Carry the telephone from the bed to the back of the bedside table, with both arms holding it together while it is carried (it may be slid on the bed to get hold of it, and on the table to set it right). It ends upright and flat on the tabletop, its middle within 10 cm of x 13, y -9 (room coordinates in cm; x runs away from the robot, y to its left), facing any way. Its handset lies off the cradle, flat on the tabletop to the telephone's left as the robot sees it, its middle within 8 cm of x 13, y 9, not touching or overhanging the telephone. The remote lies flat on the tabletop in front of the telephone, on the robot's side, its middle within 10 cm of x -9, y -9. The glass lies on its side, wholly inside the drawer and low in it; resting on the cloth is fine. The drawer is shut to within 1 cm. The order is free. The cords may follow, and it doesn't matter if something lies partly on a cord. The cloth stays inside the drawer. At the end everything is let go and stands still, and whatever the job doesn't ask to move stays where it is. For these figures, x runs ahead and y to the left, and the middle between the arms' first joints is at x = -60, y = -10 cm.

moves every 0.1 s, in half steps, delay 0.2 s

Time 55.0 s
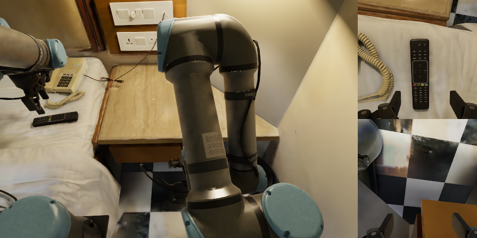C549 R503706364492593537402499481087 L370652395500600499520499402075

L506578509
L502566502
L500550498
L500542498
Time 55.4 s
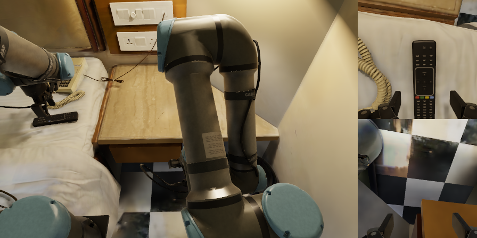C549 R503706364492593537402499481087 L371664397500600500521500402075

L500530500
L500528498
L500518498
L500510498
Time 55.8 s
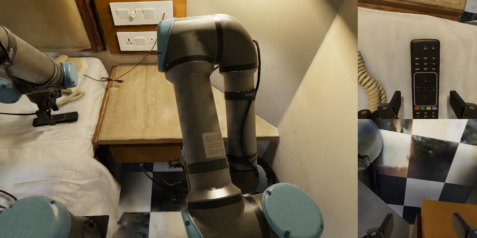C549 R503706364492593537402499481087 L371671397500600500521500402075

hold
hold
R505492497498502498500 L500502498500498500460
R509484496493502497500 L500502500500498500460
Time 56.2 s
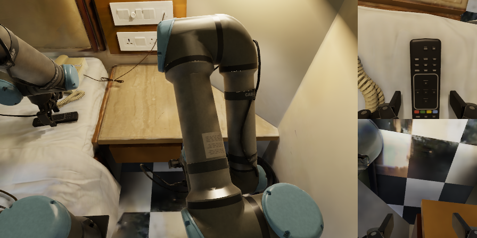C549 R503706364492593537402499481087 L371672397500600500521500402075

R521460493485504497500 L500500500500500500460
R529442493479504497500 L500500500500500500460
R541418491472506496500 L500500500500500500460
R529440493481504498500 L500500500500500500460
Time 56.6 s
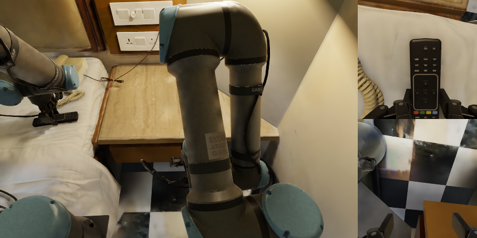C549 R506702363494595530401499483087 L371673397500600499521499402043

R534432495479506497500 L500500500500500500460
R523458493483504498500 L500500500500500500460
R542420505479508497500 L500488500
R552410505475510497500 L500478500
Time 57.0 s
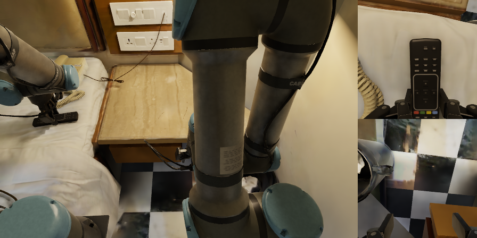C549 R512690361497599516401499486087 L371673397500600499521499402042

R566382528479512497500 L504452501
R566388541485512497500 L509436502
R566398557494512499500 L534444505
R565404563498512500500 L557464506502504500490
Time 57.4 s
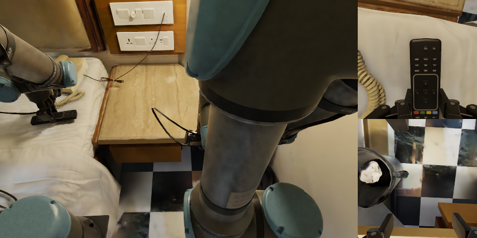C549 R522673363499600502400499493087 L371668396500600499521499402042

R553424556500510500500 L597486505
R545436547500510500500 L618492506500506500490
R529458530500506500500 L639498508500506500490
R521470522 L643498509500508500490
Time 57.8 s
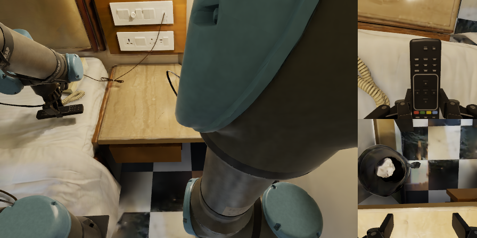C549 R533657373499600500400499500087 L383662397500600500519500402042

R506488509 L647498506500506500490
R503494505 L647498508500506500490
L645502507500506500490
L645506507500508500490
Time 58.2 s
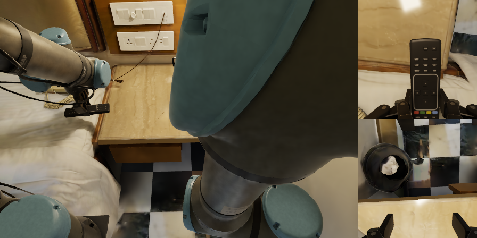C549 R536652376499600500400499502087 L410662398500600499515499401042

L643516507500508500490
L645524507500508500490
L643534507500508500490
L641538508500508500490
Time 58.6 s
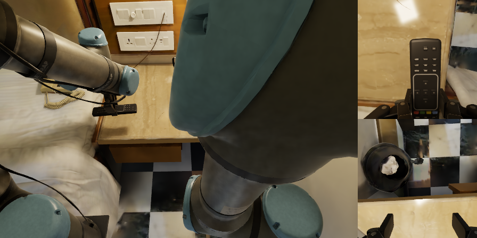C549 R536652377499600500400499502087 L436663400500600499511499401042

L637546508500510500490
L637548506502510500490
L620546506500508500490
L604540506500506500490
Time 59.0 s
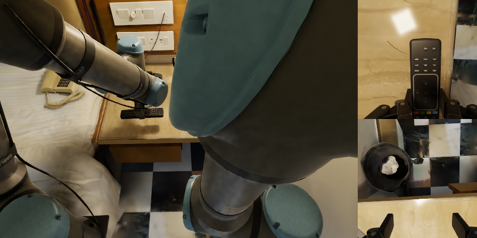C549 R536652377499600500400499502087 L462671401500600499505499400042

L564548504
L539558500
L514552499
L508540498
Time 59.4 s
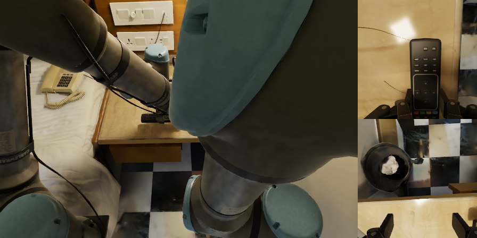C549 R536652377499600500400499502087 L478679402500600500502500400042

L502526500
L502522498
L500512498
L500506498
